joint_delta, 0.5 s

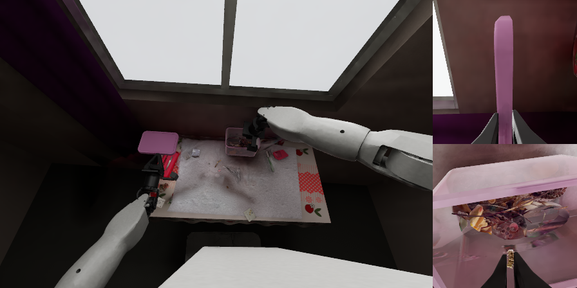R joints -58 -35 92 76 44 26 49, 604 -100 112, 12 14 -98, 15 97 16, 6. L joints -21 37 -19 -92 -54 14 -31, 477 322 147, 100 -5 -1, -1 0 -100, 12. Torso joints -170. Base. Head 0 62. Camera 160 60 878, 47 0 -89, 1 -100 1

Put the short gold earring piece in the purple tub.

R526540476438512531535498 L500500500500500500500488 B500500500
